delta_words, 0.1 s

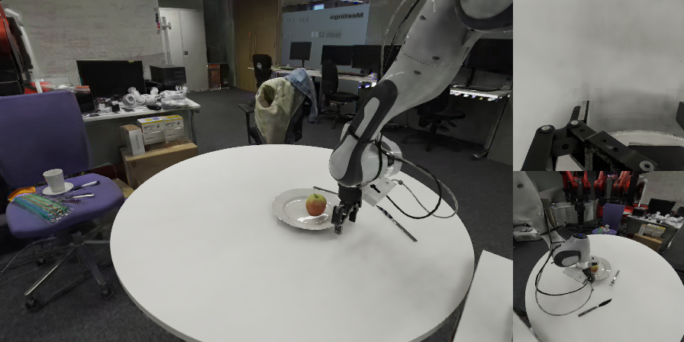R 276 549 733, 1 100 -1, -69 0 -72, 87. Camera 560, 0 43 90, 100 1 0

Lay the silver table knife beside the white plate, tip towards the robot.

R right 13 up 20 near 6 cw 1 open 1
